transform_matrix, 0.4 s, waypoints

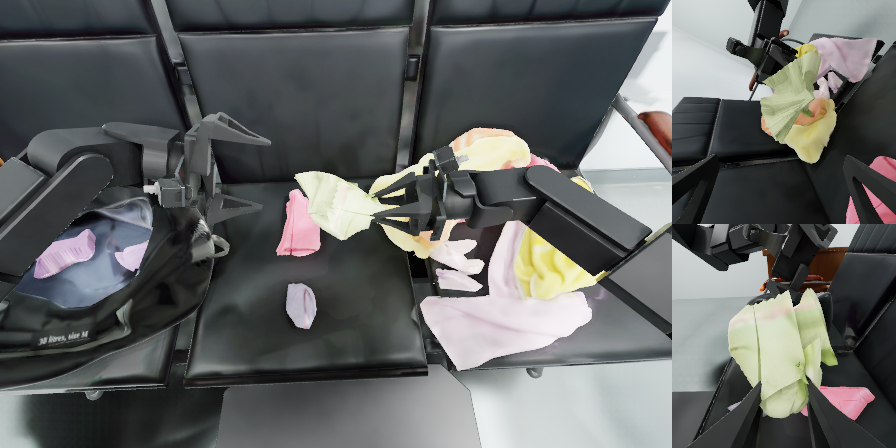R 479 -39 260, -2 99 -12, 100 1 -3, 32. L 502 138 310, 2 -96 -28, -49 24 -84, 98. Base. Camera 219 24 647, 51 0 -86, 0 -100 0
right matrix: 0.032 0.999 -0.016 0.479 0.124 0.012 0.992 -0.039 0.992 -0.034 -0.124 0.260; gripper: 0.032
left matrix: -0.870 -0.493 0.020 0.502 -0.156 0.237 -0.959 0.138 0.468 -0.837 -0.283 0.310; gripper: 0.098
base: 0.000 0.000 0.000

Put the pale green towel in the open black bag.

right matrix: 0.015 1.000 -0.013 0.484 0.120 0.011 0.993 -0.040 0.993 -0.016 -0.120 0.268; gripper: 0.000
left matrix: -0.872 -0.490 0.011 0.505 -0.141 0.230 -0.963 0.134 0.469 -0.841 -0.270 0.309; gripper: 0.100
